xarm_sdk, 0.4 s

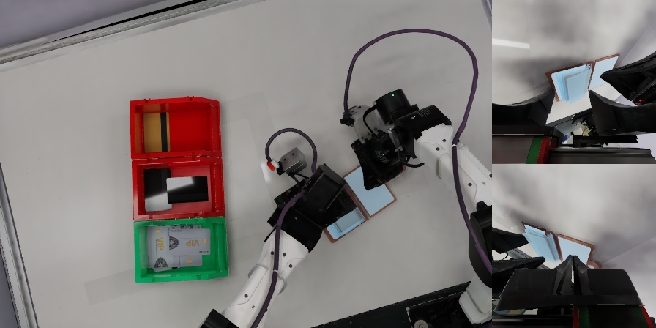R 306 -206 16, -13 40 -91, 28 -86 -42, 0. L 270 -111 29, 14 -39 -91, 28 -87 42, 77. Camera 294 66 1162, 10 -3 -99, -27 -96 0
right.set_servo_cartesian([305.6, -205.9, 16.2, -155.1, 0.2, 18.1])
right.set_gripper_position(0)
left.set_servo_cartesian([269.7, -110.6, 28.9, 155.4, -0.9, 18.2])
left.set_gripper_position(760)

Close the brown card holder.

right.set_servo_cartesian([298.7, -206.9, 5.2, -155.3, 1.3, 18.4])
left.set_servo_cartesian([273.9, -121.8, 69.4, 148.3, -0.5, 17.3])
left.set_gripper_position(747)
